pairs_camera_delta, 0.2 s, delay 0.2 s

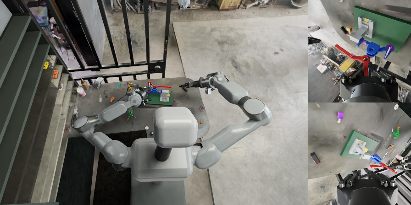R 208 -126 1308, -70 5 71, -70 14 -70, 20. L -18 -133 1325, 42 -39 82, -82 22 52, 14. Camera 1283, 0 -49 -87

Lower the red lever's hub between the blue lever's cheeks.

R: position x=+0 y=+0 z=+0 | L: position x=+1 y=+6 z=+8 rotation rx=-0.2 ry=+0.1 rz=-0.1 grip=-14
